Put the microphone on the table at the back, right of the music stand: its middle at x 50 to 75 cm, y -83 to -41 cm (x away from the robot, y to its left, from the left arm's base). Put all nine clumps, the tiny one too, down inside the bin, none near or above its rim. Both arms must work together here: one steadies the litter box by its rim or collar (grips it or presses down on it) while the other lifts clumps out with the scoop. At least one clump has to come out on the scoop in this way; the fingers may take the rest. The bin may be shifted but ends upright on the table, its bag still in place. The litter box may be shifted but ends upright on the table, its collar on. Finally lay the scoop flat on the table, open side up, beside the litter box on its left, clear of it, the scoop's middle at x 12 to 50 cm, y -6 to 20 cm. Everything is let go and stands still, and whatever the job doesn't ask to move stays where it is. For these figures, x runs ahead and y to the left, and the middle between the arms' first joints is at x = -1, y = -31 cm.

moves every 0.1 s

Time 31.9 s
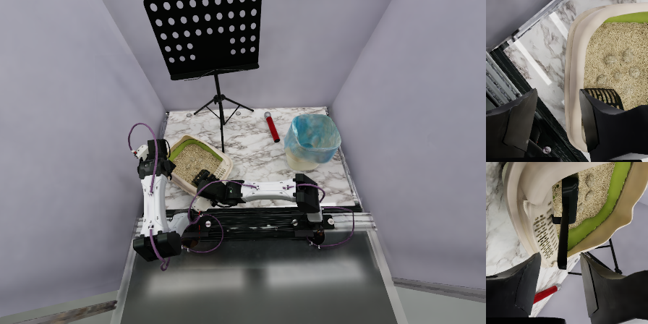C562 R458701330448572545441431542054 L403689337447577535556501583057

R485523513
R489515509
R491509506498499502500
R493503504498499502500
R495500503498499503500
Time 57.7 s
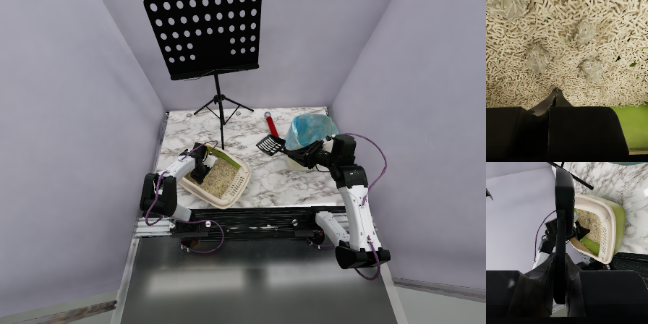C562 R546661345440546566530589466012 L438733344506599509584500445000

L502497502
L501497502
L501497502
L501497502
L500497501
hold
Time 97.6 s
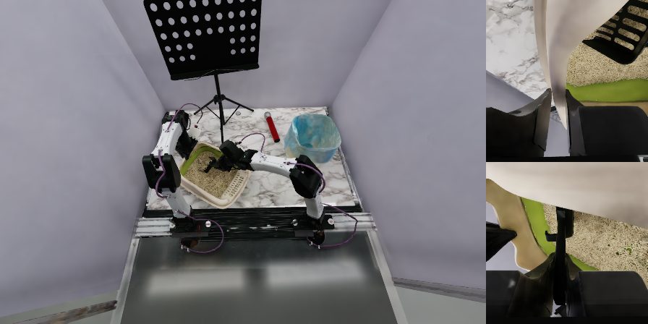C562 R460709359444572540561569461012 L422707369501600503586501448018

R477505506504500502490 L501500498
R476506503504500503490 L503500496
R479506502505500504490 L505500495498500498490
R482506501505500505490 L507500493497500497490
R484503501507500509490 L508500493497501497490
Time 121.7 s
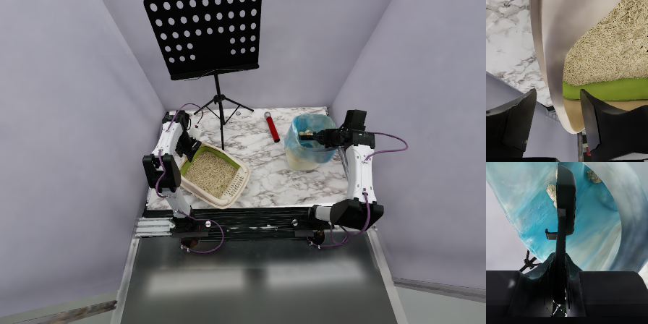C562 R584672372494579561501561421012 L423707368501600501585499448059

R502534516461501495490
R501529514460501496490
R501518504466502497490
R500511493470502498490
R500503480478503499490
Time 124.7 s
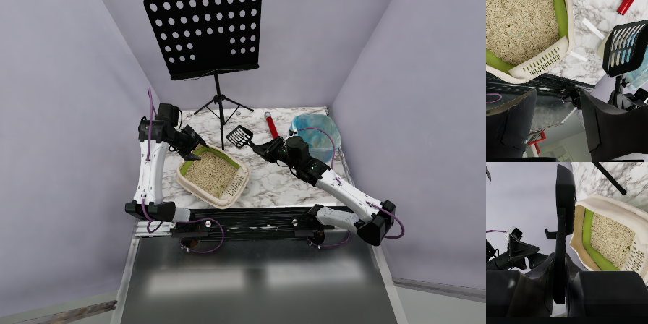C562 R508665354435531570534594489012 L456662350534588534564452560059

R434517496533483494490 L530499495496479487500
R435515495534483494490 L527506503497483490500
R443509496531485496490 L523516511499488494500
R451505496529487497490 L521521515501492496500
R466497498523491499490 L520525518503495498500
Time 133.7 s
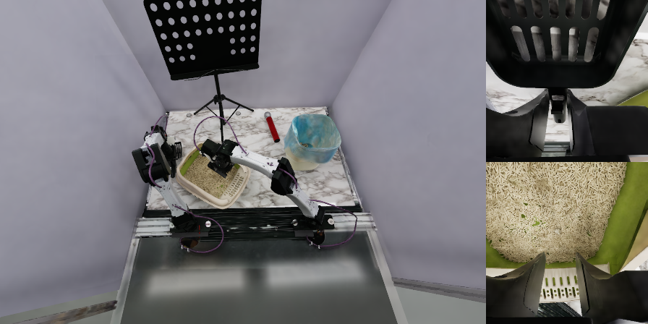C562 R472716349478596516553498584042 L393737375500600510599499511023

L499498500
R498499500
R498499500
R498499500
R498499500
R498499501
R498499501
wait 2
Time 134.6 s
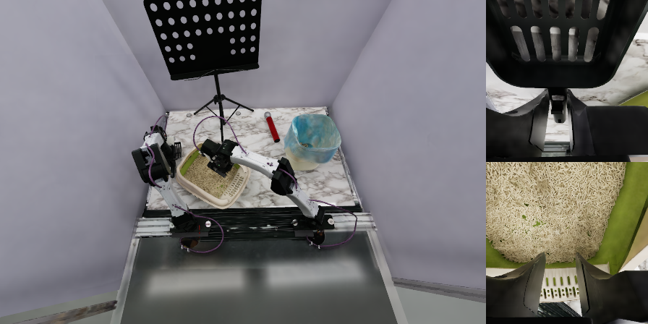C562 R471715349478596516553498585042 L393737375500600510599499511023

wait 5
L500499501501500500528
L500499500501500500528
L500499500501500500526
hold
hold
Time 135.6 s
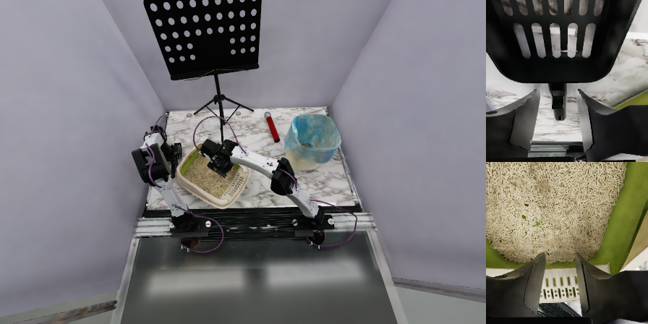C562 R471715349478596516553498585042 L393737375500600510599499511050

hold
hold
L499498501
L499497501
L499493501
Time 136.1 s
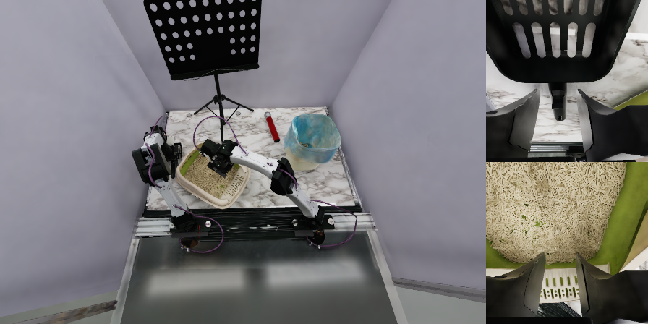C562 R471715349478596516553498585042 L393737375500599510599499511050

L499489500
R500505499499500499500 L500476500
R500509499498500498500 L500463500
R499522497496500495500 L501447497501500500500
R499532495494500492500 L502437493503501500500
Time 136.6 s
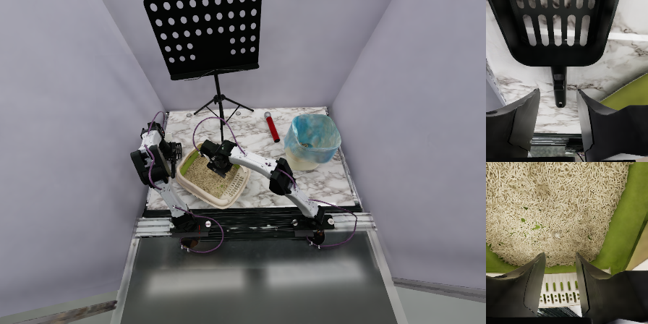C562 R471717350479596516553498585042 L392730375499599511599500511050

R502539493493500490500 L506429480508504500500
R505541490492500489500 L510424469511506500500
R508535489494500491500 L515428458514510499500
R506528491496500495500 L520438449514513498500
R505519492498500498500 L526459441513517496500
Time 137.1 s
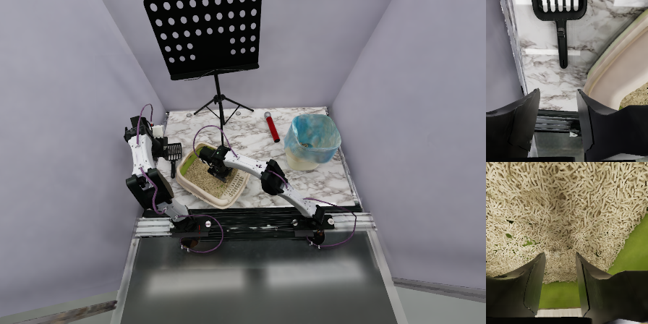C562 R471733349489599510553497585042 L395697362495594533600504505050

R503516494 L528474437513520495500
R500507496 L525489449510519494500
R500500500500500500500 L500500500500500500500
R500500500 L500500500500500500500
L497506507
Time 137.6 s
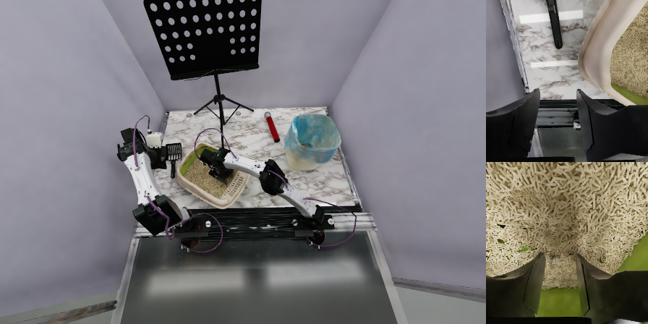C562 R472737348491599509553497585042 L398690349497590543600505497050

L499505498
L499498500
L499501502
L498505503
L498505503
L498505503
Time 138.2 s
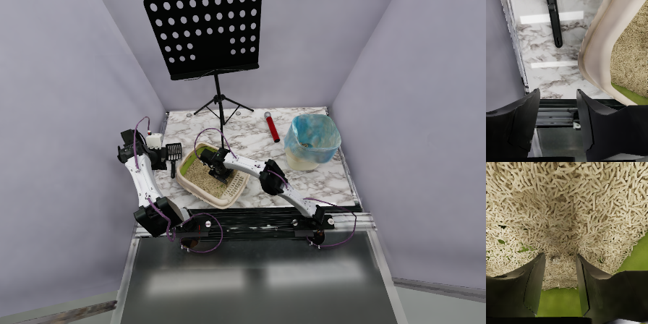C562 R472737349491599509553497585042 L399691348497590543600505497050

L499504503
L499502503
L500500502
L500498501
L500497501
L500497501
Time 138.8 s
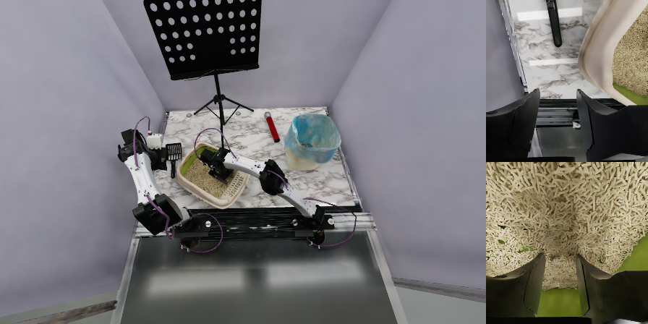C562 R472737349491599509553497585042 L398692348498591542600504497050

R499500497500500500460 L500497501
R498500495500500500460 L501498501
R498500495500500500472 L501498501
R498500495500500500492 L500498501
R498500495500500500492 L500498501
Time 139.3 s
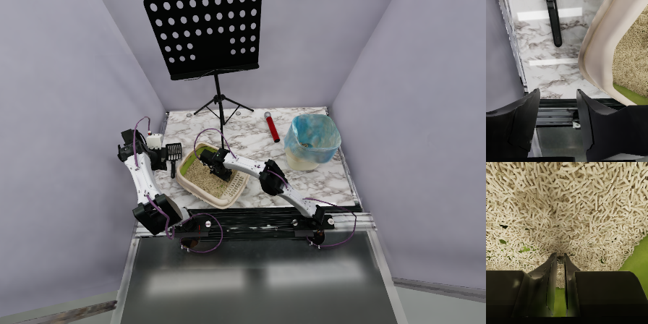C562 R471737348491599509553497585009 L398692348498591542600504497050

R499500496500500500492 L500498501
R499500497 L501498501
hold
hold
hold
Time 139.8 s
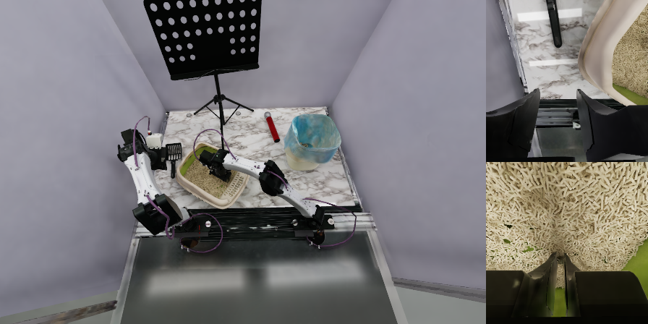C562 R471737347490599509553497585009 L398692348498591542600503497050

hold
R501495500
R501490500
R501475500
R501460500
R500441501503504505492
R504433498505507507492
R511427496507511510492
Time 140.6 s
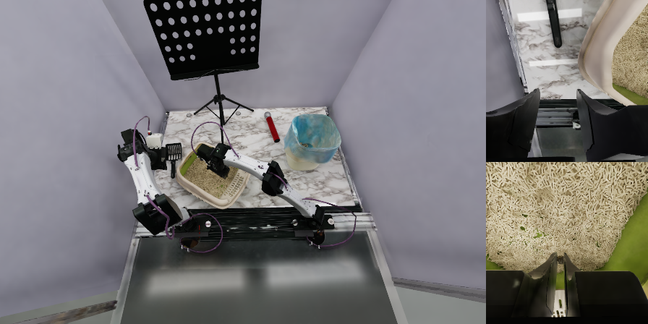C562 R469724348486598512556498583009 L398692348498591542600503497050

R511409499512514516492
R519401507515514521492
R522401516517513524492
R537418526516510521492
R548435535514508517492
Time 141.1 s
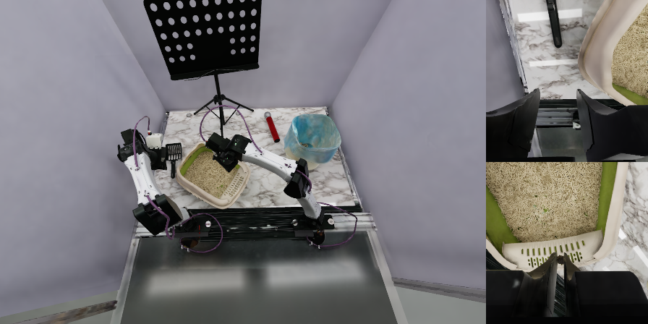C562 R479694347470592526566500575009 L398692348498591542600504497050

R561450543513506513492
R566454544512502511492
R565453540513498512492
R564450536513495512492
R564451533513494512492
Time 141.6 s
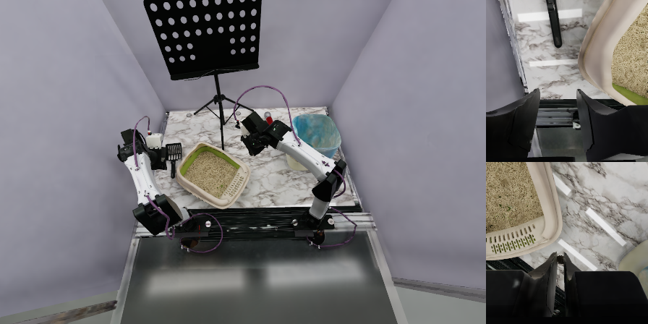C562 R508680361464585538573501568009 L398692348498591542600504497050

R565452532512494511492
R567460528511494509492
R568466524510494507492
R572475517507496504492
R574480512506497503492
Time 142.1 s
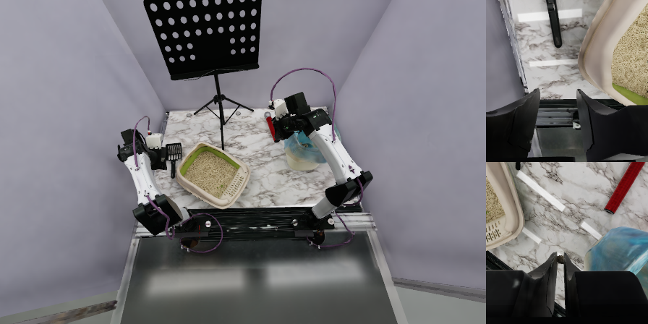C562 R534668373458578547576501565009 L398692348498591542600504497050

R576485508504498502492
R577487506504499501492
R575488504504499501492
R572486505505499501492
R561484505506498502492
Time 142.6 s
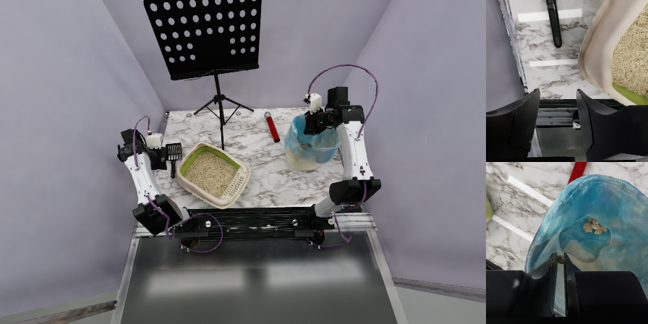C562 R568666377463577552583502555009 L398692348498591542600504497050

R551487507505497501492
R532493505503495501492
R519496504502494501492
R506495501503494502492
R501493500503494502492
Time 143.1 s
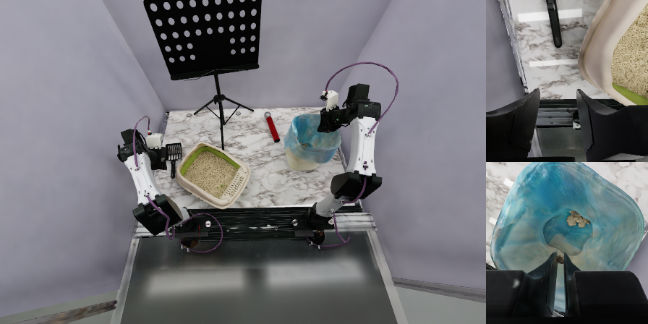C562 R583665379464576554585502553009 L398692348498591542600504497050

R499492501504495501492
R499492501504496501492
R500493502504496501492
R500493502504496501492
R500494502503497501492
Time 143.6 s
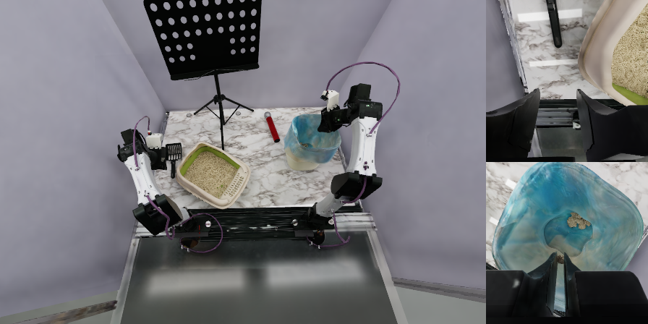C562 R583663379462575555583502555009 L398692348498591542600504497050

R499496501
hold
hold
hold
hold
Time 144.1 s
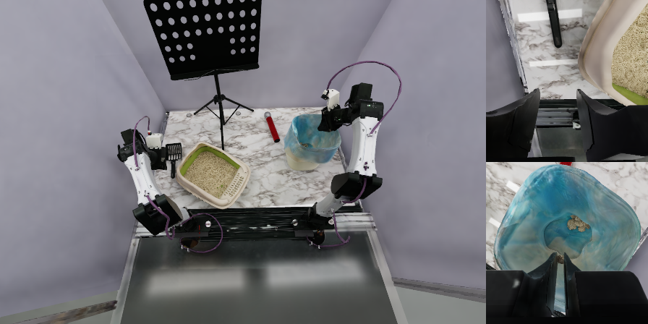C562 R583663380461574555582501557009 L398692348498591542600504497050

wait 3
R501507500499500499492
R501514501498500498492
R501532502495499496492
R501548505494498494492
R503557507495497492492
R503558509497495490492
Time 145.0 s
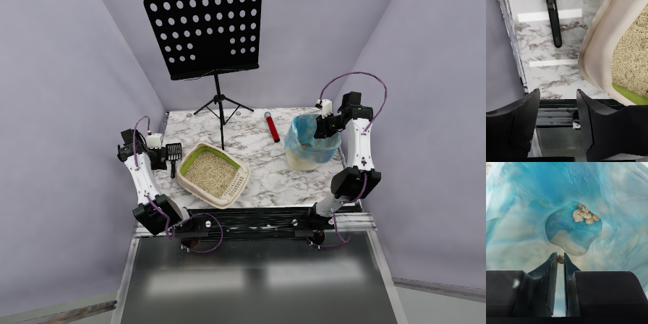C562 R583679378460580544581509558009 L398692348498591542600504497050

R503555511501493488492
R504552513503491487492
R503551513505489487492
R503550514506488488492
R504550512505489489492
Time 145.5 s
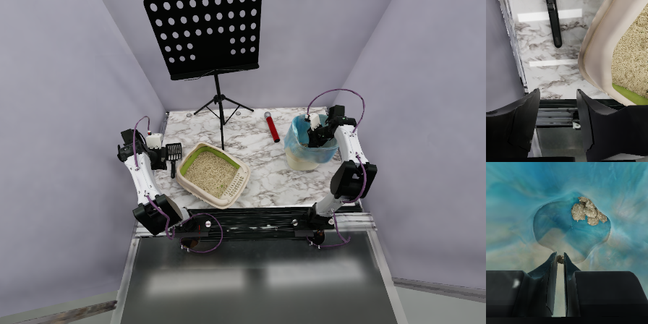C562 R582700379462585538574503567009 L398692348498591542600504497050

R504550511503490489492
R504547508501492490492
R504544505500494490492
R504540501498497491492
R505538498497499492492
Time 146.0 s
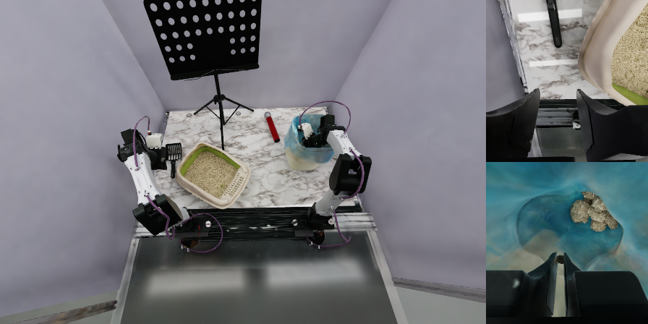C562 R582717379465588532569501573009 L398692348498591542600504497050

R505532497497500493492
R504529496497500494492
R504521497498500494492
R503516498498500495492
R502511499499500495492
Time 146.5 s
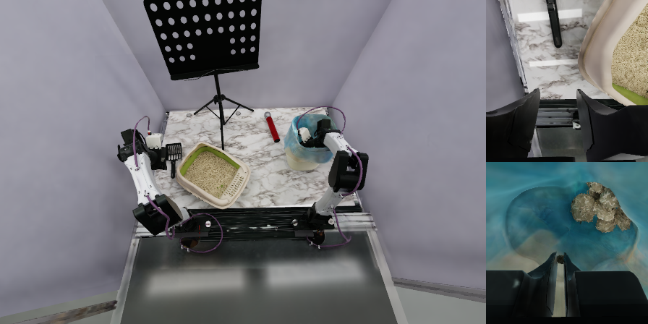C562 R583724378468590529569501572009 L398692348498591542600504497050

R501508498499500496492
R501507497499500496492
R501507497499500497492
R501507496499500497492
R501506496499500497492
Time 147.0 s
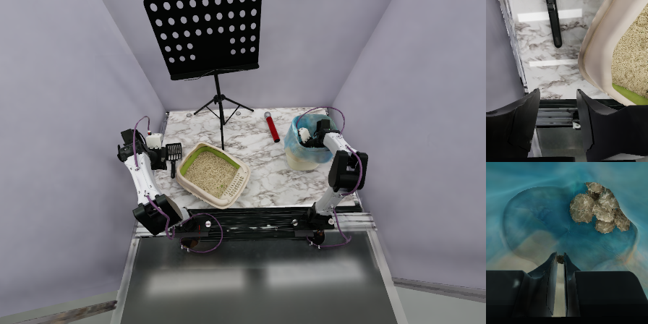C562 R583725378469591529569501572009 L398692348498591542600504497050

R501505497
R501502499
hold
hold
hold
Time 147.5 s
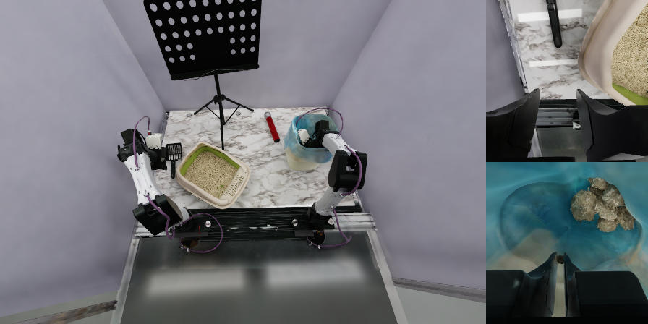C562 R584726378471592528569500573009 L398692348498591542600504497050

hold
hold
R499499500500500500524
R499499500500500500524
R499499500500500500521
hold
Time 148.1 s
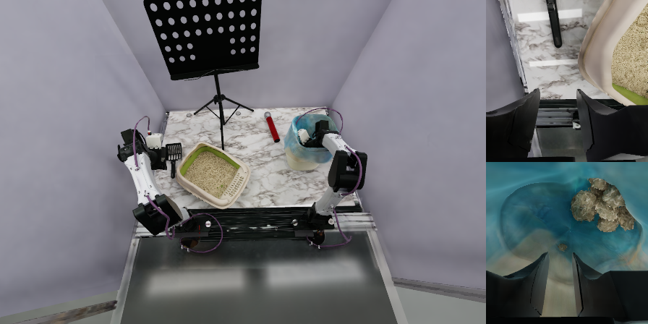C562 R583726378471592528569499573032 L398692348498591542600504497050

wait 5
R500494501501500501500
R500490503502500501500
R499476506505499502500
R499463510508498503500
R499446513510500505500
R498435514512501507500
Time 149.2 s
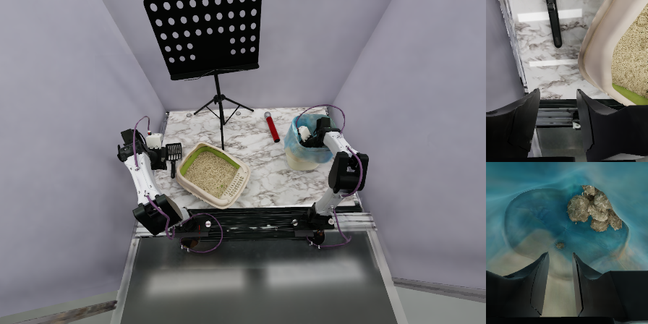C562 R583719380471590532568496573032 L398692348498591542600504497050

R498428508510504508500
R498427501506508510500
R499425494503512512500
R498424490501514513500
R497421486502512514500
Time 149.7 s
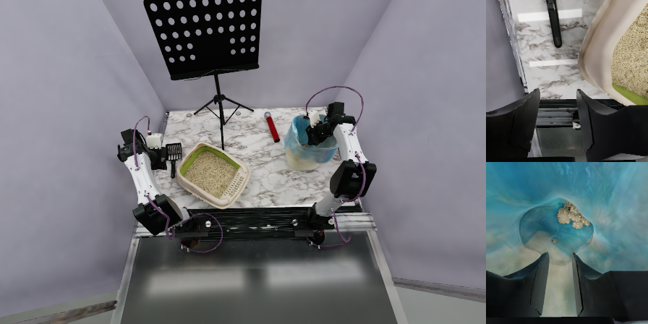C562 R584693384468584544575494565032 L398692348498591542600504497050

R496417484504510514500
R494417479506508514500
R493417474507508514500
R489430456506513512500
R486441442505519511500
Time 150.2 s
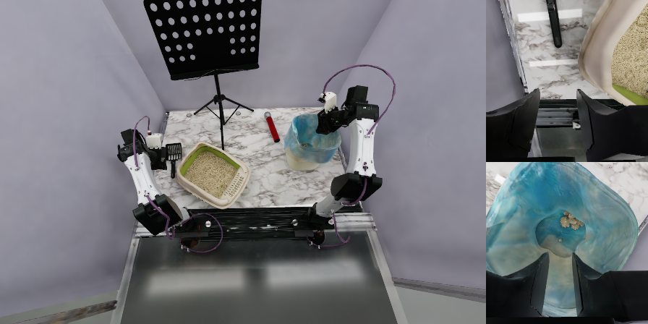C562 R585667381466576556582495556032 L398692348498591542600504497050

R485459441502519509500
R490471451501518507500
R496489473498513505500
R500504490495509504500
R502509500495506503500
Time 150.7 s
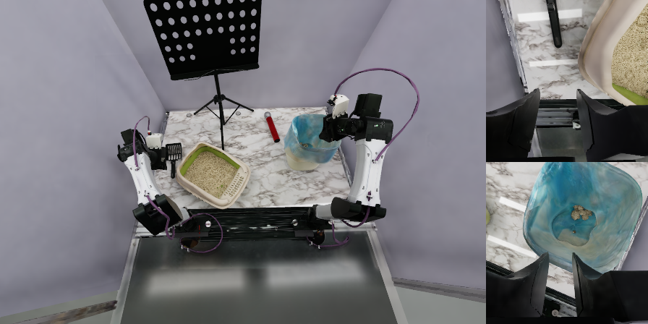C562 R581654363472570565591498541032 L398692348498591542600504497050

R502507502497504502500
R501504502498502501500
R501503503
R501501503
R501501503
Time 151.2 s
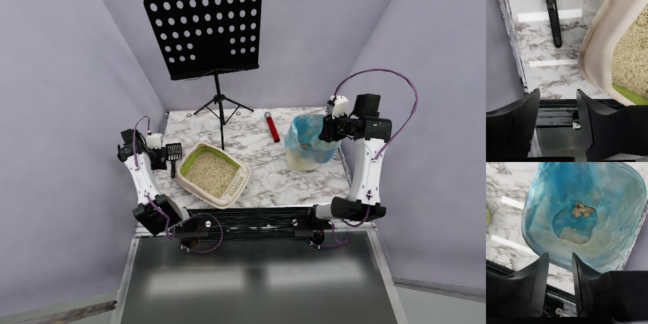C562 R581655364473572564592501538032 L398692348498591542600504497050

hold
hold
R500498501
R500498500
R500498500
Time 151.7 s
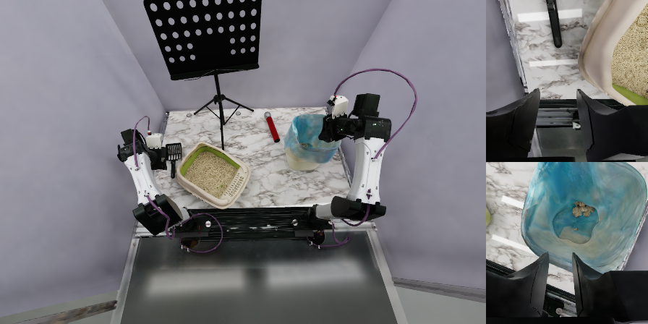C562 R581655364473572564592501538032 L398692348498591542600504497050

hold
hold
hold
hold
hold
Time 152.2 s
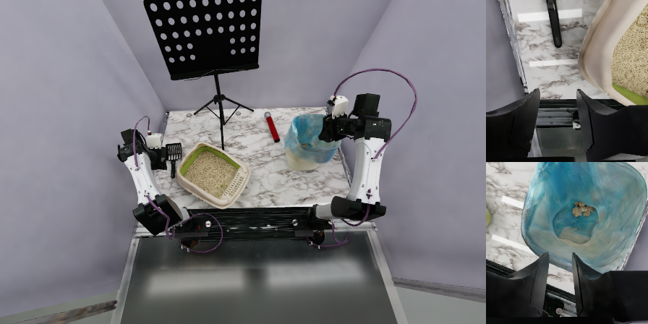C562 R581655364473572564592501538032 L398692348498591542600504497050

hold
hold
hold
hold
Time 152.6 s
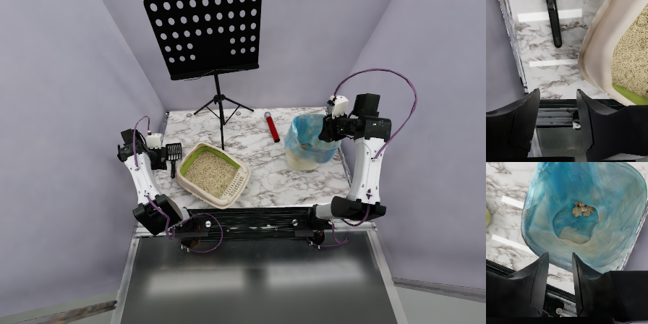C562 R581655364473572564592501538032 L398692348498591542600504497050

hold
hold
hold
hold
hold
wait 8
done
